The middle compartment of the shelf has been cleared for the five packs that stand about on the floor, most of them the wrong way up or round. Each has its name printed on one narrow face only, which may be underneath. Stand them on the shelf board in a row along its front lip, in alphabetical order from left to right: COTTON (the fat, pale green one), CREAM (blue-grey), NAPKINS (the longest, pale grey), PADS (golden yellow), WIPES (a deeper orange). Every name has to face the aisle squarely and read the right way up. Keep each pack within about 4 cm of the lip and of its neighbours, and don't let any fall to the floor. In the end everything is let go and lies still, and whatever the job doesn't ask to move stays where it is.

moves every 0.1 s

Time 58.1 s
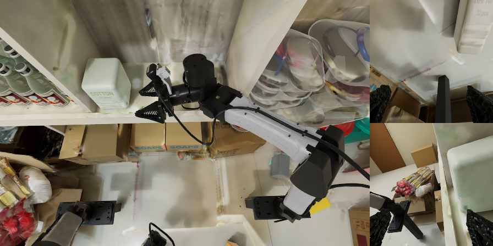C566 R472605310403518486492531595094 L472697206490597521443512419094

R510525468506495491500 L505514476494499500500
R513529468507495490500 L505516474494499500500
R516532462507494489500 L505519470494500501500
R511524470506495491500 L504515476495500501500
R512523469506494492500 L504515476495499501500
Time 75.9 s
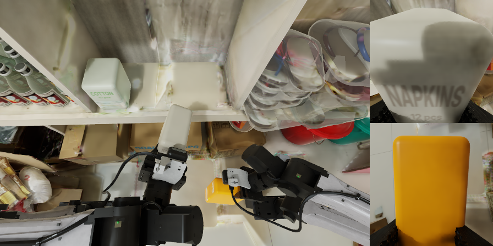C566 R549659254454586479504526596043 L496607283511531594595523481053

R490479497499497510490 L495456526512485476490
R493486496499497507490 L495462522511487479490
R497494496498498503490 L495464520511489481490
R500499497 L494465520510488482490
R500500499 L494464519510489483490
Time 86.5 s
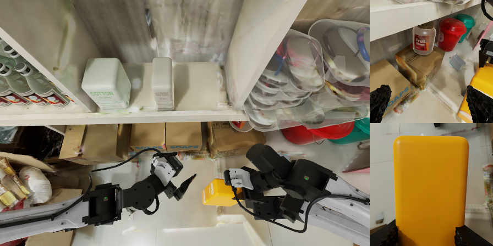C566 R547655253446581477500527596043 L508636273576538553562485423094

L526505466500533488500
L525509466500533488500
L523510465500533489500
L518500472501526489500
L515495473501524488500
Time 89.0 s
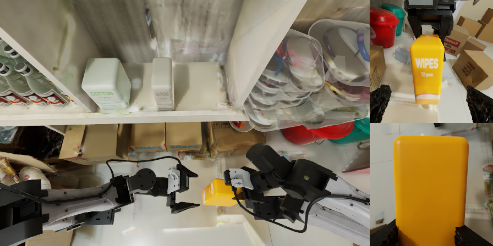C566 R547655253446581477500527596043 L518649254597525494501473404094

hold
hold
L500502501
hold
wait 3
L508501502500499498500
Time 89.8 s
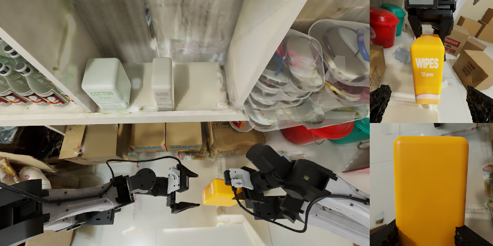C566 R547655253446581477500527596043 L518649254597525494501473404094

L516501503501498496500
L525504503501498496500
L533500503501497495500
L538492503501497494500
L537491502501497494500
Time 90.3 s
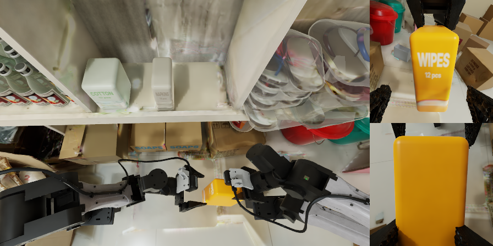C566 R547655253446581477500527596043 L524657255596527493501473404094

L532491502501497495500
L524492502500497496500
L521491501500497497500
L520491501500497497500
L520491500500497497500
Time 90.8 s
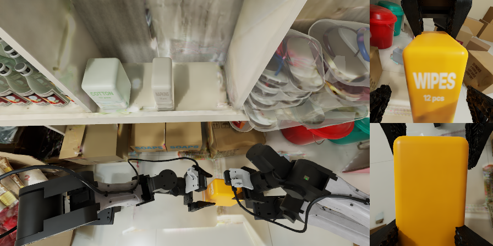C566 R547655253446581477500527596043 L532657255597525493500474404094

L519494500500498498500
L517495500500498498500
L517494500500498498500
L517495499
L515494499
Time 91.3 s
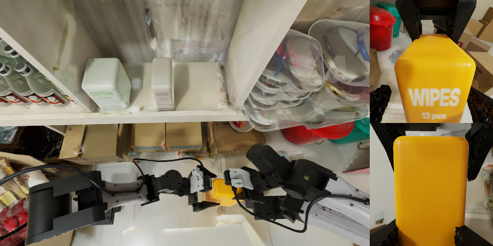C566 R547655253446581477500527596043 L536657255597524493499474403094

L512494499
L509494500499497499500
L508495500499497499460
L508495500499497499460
L508495500499498499460
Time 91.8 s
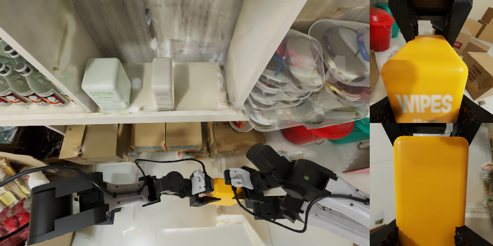C566 R547655254447582478501526596043 L537657253597524492499474403051

L507496504499497499460
R499499498 L505497504500497499460
R498499499 L504497504500497499460
R498499499 L503497505500497499460
R497499499 L503496506500497499460
R497499499 L503496506
R497499500 L503496505
R497499501 L503496505
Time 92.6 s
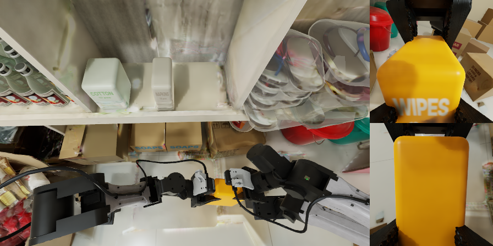C566 R548655253447582478501527596043 L538657253597523492499473404042

R497499501 L502496504
R497499501 L502496505
R497499501 L502496504
R496498500 L502496504
R496499500 L502496504
R496499501 L502496504
R497499502 L502496504
R497499501500500502540 L502496504
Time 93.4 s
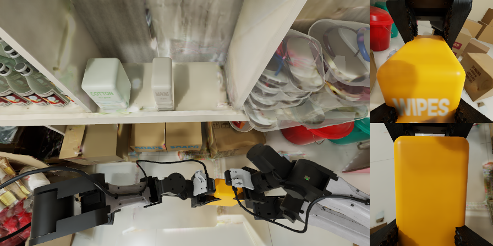C566 R548655253448582477501527596043 L538657253597524493499473404042

R496499501500499502540 L502496504
R497499501500499502540 L502496504
R501502502501500499508 L501489499501502496490
R503503501 L502484496501504495490
R503504501501501497500 L502484496501504494490
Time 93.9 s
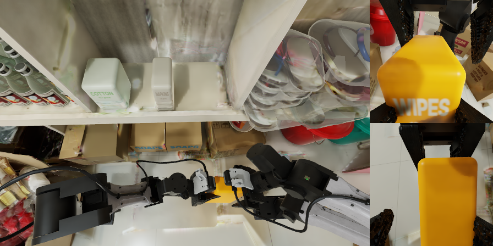C566 R546654253444579476499528596087 L538660255596528497505473404043

R503504501501501497500 L502484496501503494490
R504504502501501497500 L502484496501503495490
R515495499499499495500 L502485497501503495490
R527486495497495494500 L502486497501503495490
R526484493497495495500 L502486498501502495490
R526474493497494497500 L501485506502496497490
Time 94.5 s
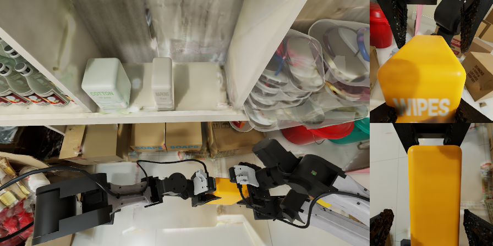C566 R551652255447582477499527596087 L539658254597526495502472404043

R527468492497493498500 L500485513504490500490
R525466494497495499500 L500486515504488502490
R524467500498498499508 L499485519504485503490
R524472505498502498508 L498489519504483505490
R523473510498504498500 L496493519504482507490
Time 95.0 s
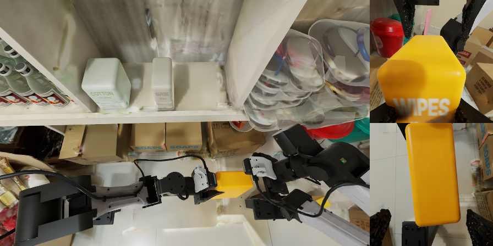C566 R559640261447583482503523597094 L539649259598520507511476404043

R527481512499506495500 L495492517504482508490
R534490512498507491500 L495490516505482507490
R537496511498508489500 L495489516505482507490
R541501509498509486500 L494488517505481506490
R543503507498508484500 L492487518505481507490
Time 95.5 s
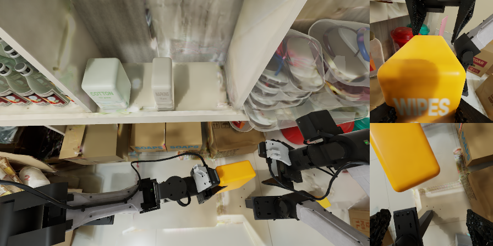C566 R571637271452588494521518596094 L539640263595520523527481406043

R542504505497508484500 L491488517505481507490
R544505504496508484500 L491487518506481507490
R546506502495509484500 L491486517506481506490
R545505500495509485500 L490487517506481507490
R545505497495508485500 L490486516506481507490
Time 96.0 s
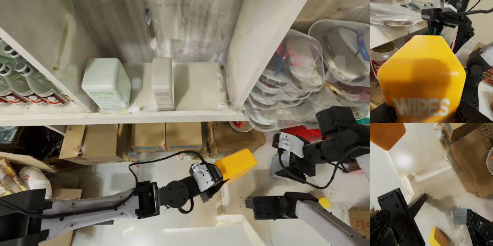C566 R586640277466594500539513591094 L539632268590518539541485410043

R545505496495508485500 L489485516506481507490
R547505495494508485500 L489484516506481506490
R548507495495509485500 L488485516506481506490
R548508496496509486500 L488486516506481507490
R549509497497509486500 L487486515506482507490
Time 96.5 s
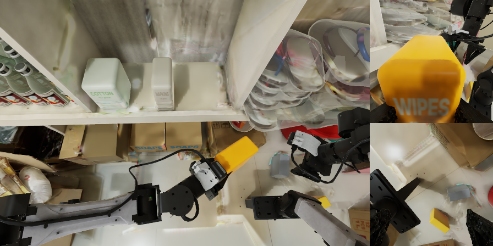C566 R605643278484599503557507582094 L538621272582515555557489418043

R537508496497506490500 L488491512505484507490
R536513494497507491500 L487490512504484507490
R536519491497509493500 L487488513504483507490
R540524489497512494500 L487485513505482507490
R529519490496508495500 L487490510504485507490
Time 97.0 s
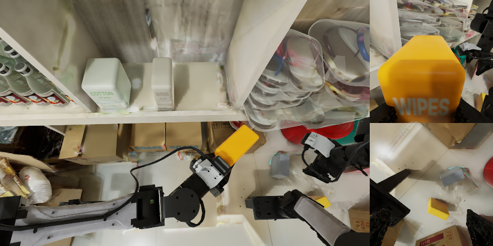C566 R618648278493600505569501572094 L537614276575512565566491426043

R525523494499508495500 L487490511504485507490
R525529496501510496500 L487491512504484508490
R527535496501514496500 L487488513505482508490
R524538500502516496500 L488485515505481508490
R520541504503517497500 L488488516504480509490
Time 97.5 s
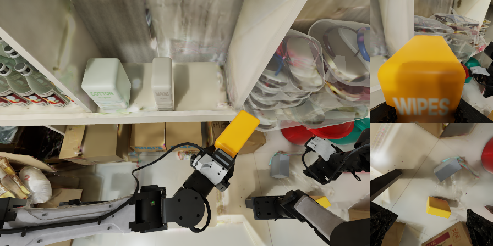C566 R628660277499600508580496560094 L535601281564505577577490437043

R516538503503518498500 L490497515504481511490
R514539505503520499500 L492504517503480512490
R512541507503522499500 L494511518503480515490
R509538507503521500500 L497518517502481516490
R510539506503522500500 L497521519502481517490
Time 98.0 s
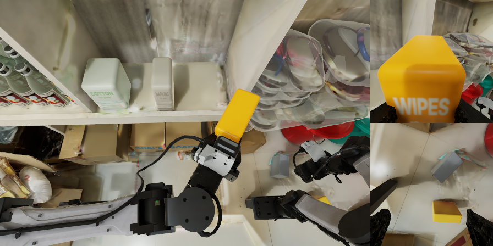C566 R632676278501600510591495541094 L534589286550499587586487450043

R512539508503523500500 L497522520501480517490
R511537506503522501500 L497523520501481517490
R513539507504522501500 L496525523500480518490
R515539508505523500500 L495527525500480518490
R514538508505522500500 L496529524500480518490
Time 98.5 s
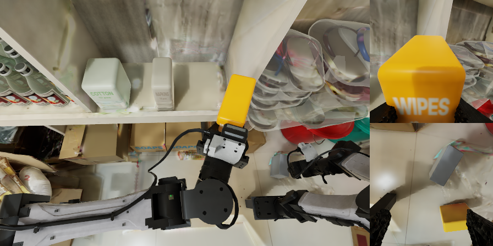C566 R635692279502599510598496517094 L533585293534497594593488466043

R516537511507521500500 L497532524499480519490
R519537514509522499500 L499533525498480519490
R519534514510520498500 L500532523498481518490
R519534515512520498500 L499533524498480519490
R520531516513518498500 L499536523497481519490
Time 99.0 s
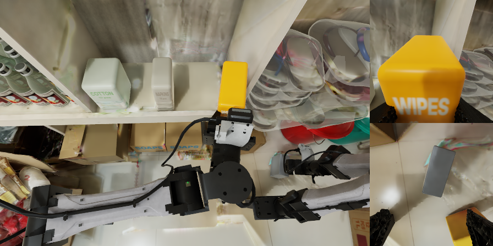C566 R641706283505598517600495494094 L533584302516497599598487483043

R519529515513517498500 L500537522497482520490
R514518512511512498500 L500537516497486520490
R508514507508509500500 L500537512496488520490
R502513502505508502500 L502536510496490519490
R495516496502507504500 L504534509496491518490
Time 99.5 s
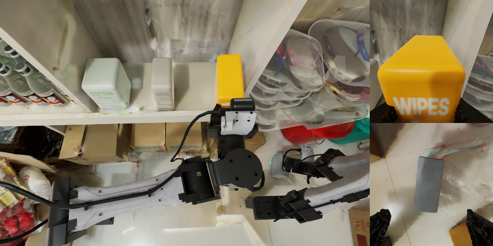C566 R646714286510596525598495482094 L533585307505497600599487495043

R493516494501506505500 L504536509496492518490
R494513494501505504500 L504538509496493519490
R493512493500505504500 L505539508496493520490
R493512494500504504500 L505538507496493519490
R492512493500504505500 L505536507496493518490
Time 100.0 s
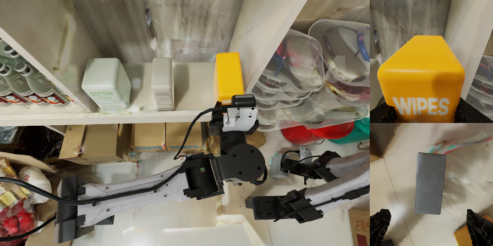C566 R645718285508597525598497478094 L533586309501497600599488498043

R492512493500504505500 L505534506496494517490
R493509494500503504500 L504533505496494517490
R494506496500503503500 L504533504496495517490
R494504497500502503500 L504535504496495518490
R494504497500502503500 L504535504496495518490
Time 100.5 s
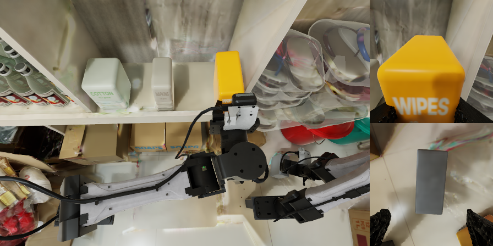C566 R645719284508597525597498477094 L533586310500497600599488500043

R493504496499502503500 L504535503496495518490
R493504496499502503500 L504532503496496516490
R494504496499502503500 L502524502496497514490
R495503497 L500513500497498510490
R496501498 L498505500498499506490
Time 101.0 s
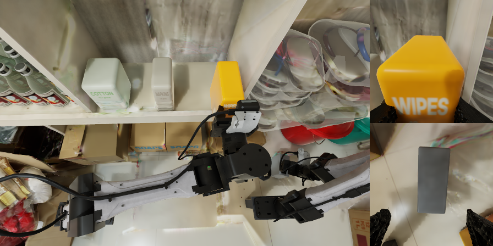C566 R644720283506597524597500475094 L535594311497500600600501503043

R497501498 L498501500
R498500498
R498500499
L498498500
L499497500
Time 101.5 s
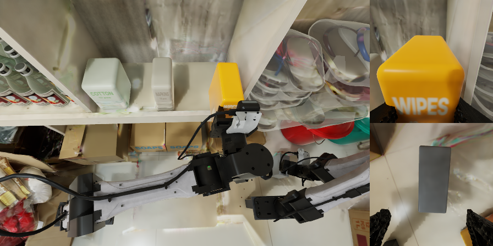C566 R643720283506597524597500475094 L535595311497501600600504503042

L499496500
L499497500
L499497500
L499498499
L499498499
L499498499
hold
L499498499
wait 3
R506509505501502499500 L499500514501502499490
R511518510502505497500 L498502529501504499490
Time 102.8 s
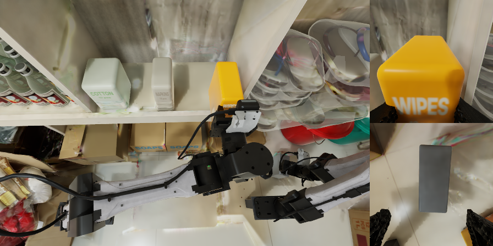C566 R643722283505597523596502474094 L534595312496501600600503504042

R512525512502504498500 L496505541501503498490
R517524516503503496500 L495508547501504499490
R519520519504501494500 L498510544501505499490
R517524519504500494500 L504523534501505499490
R514528517503500495500 L508535525501506499490
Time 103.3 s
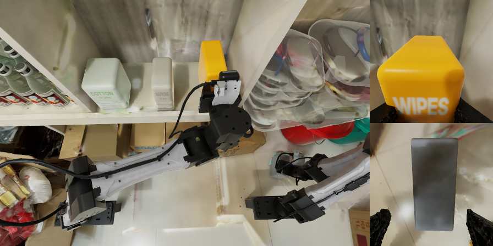C566 R643732284504597523595503470094 L526594330491500600600498509042

R513522515502500495500 L513538515501506500490
R512519514502500495500 L516546508500506503490
R512516513502499495500 L516544504499506503490
R510517511501499496500 L514541502500506503490
R508515509501499497500 L513536502500505502490
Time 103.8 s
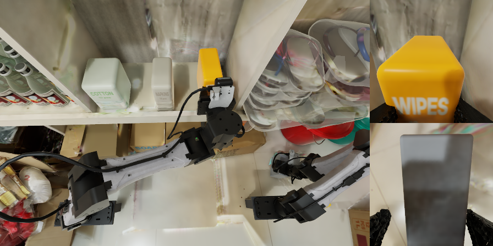C566 R644740286503597523595504470094 L526603332492500600600499508042

R508509508501500496500 L513533502500505502490
R509505507501500496500 L513530502499505503490
R509502507501500496500 L512530502499505504490
R509502507501499496500 L512530502499505504490
R509502507501499496500 L512532502499505505490
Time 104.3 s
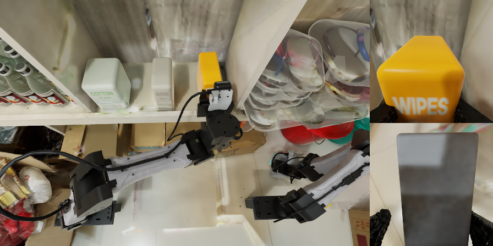C566 R644742287503597523595504470094 L526607332492500600600498508042

R508502506501499496500 L512533502498505505490
R507502505501500497500 L511531502498505505490
R504502502 L511527502499505505490
R503501500 L511525502499505504490
L511523502499505504490
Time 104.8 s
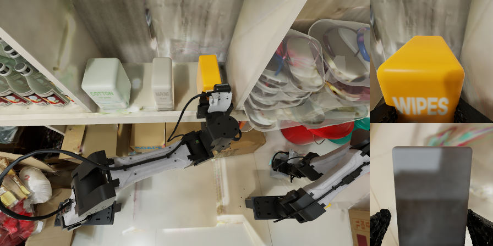C566 R645742289505597525596502471094 L526609332492500600600499508042

L511523502499505504490
L511523502499505504490
L510521502499504504490
L507514501499503503490
L503504500
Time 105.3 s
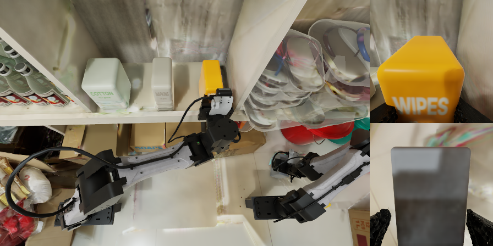C566 R646742289506597525596502471094 L529615332496501600600502504042

hold
hold
hold
hold
R500500500499500500460 L499501500500500501540
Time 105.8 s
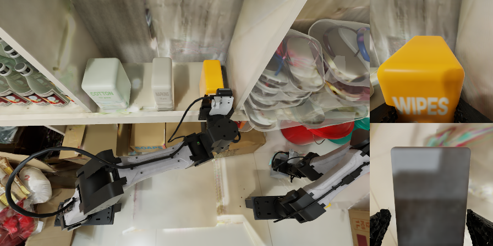C566 R646742289506597525596502471094 L529615332497501600600502503042

R500500500500500500460 L499501500500500501540
R500500500500500500460 L499501500500499501532
R498500500500500501460 L499504500
R498500500500499501460 L499504500499499503500
R498500500500499501460 L499504500
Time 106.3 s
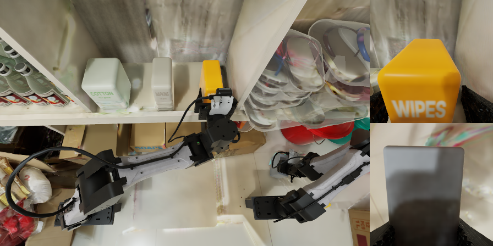C566 R646742289507597524596500470048 L529614332497500600600500503081

R498500500500499501460 L499504500
R498500500 L499504500
R498500500 L499504500
R494486496498500502490 L498503491
R491472493496500504490 L497503481499498501500
R492471494497500503490 L497501481
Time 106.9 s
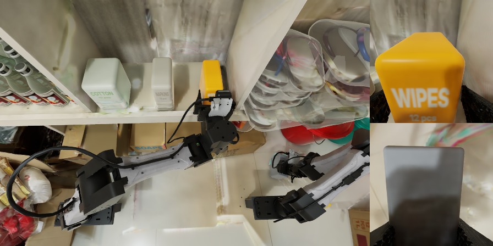C566 R645740287505598521595502470048 L529618332496501600600504504081

R494461495496498501490 L497493477500498498500
R495458495496497498490 L497486472501498496500
R493452493495495497490 L496484469501497495500
R485455488492492495490 L496480461501499493513
R479461483489489494490 L496479454501500491513
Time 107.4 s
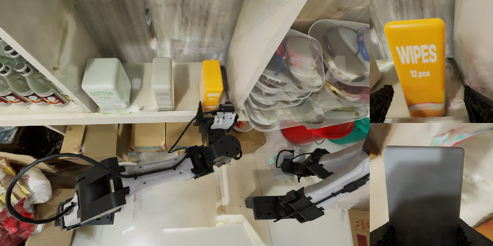C566 R641724286505598518597499475048 L530621322497503600600509503090

R475469481487488494490 L496479454501501490507
R471474478487487494490 L495478459499503485500
R469476476487486495490 L492480466497506482500
R473478479489487495490 L490481473496506482500
R471480482491488497490 L490483480494507481500
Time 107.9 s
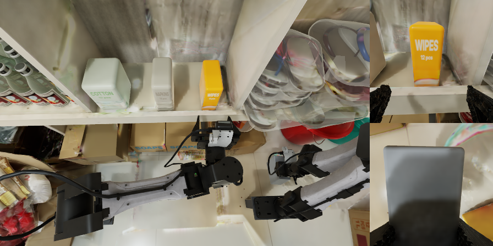C566 R627715279506600506600495494048 L529618308503505600600497497094

R468483484493489498490 L493487484492508482500
R462484483493489500490 L495493485491510483500
R473488484494494500490 L498495487492508487500
R473488487496495502490 L498496488491508487500
R469488491497496504490 L498496488490509487500
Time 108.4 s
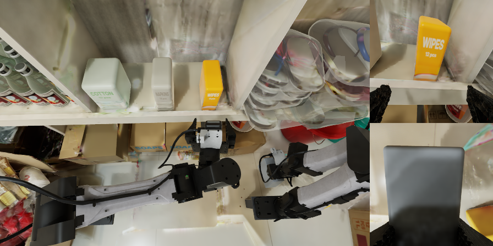C566 R614711276503600502599497511048 L527618306512513598598482491094

R460486492498493506490 L496495487488509485500
R468489492498495505490 L495492489490507487500
R466489492498496507490 L495491490489506487500
R463488493499494507490 L494494489487507488500
R457486496500491508490 L493495489485507487500
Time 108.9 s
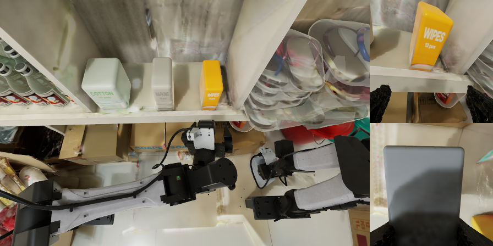C566 R600707277497600503597502525048 L526619303522524594594468486094

R456484498502490509490 L491494489483506487500
R457483498502491509490 L489493491482505487500
R458482499502490508490 L488493493482504487500
R457480499503490508490 L489491493482503487500
R458478500504491509490 L490487493482503487500
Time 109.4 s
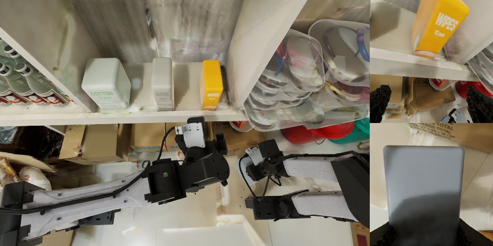C566 R584701277487599505589509545048 L523621300531541586589456489094

R457476504506491509490 L491484492482503486500
R469481507505495507490 L494481494487502488500
R468478508506495508490 L494479494486501487500
R466474508508494508490 L494478494485501487500
R460470508510492509490 L492478494484501486500
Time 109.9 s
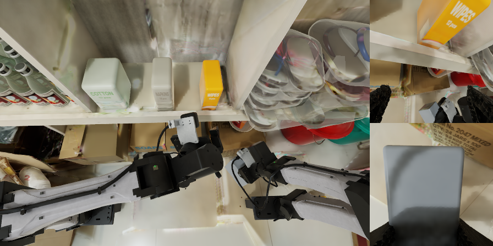C566 R572696276480598508581512557048 L521622299536554576585448496094

R458465512512492510490 L490476494483500485500
R459463513513493511490 L491475492482500485500
R462463513514493511490 L492475492482500486500
R463459515516494511490 L492476491481500486500
R464455518518495511490 L491477490480500486500
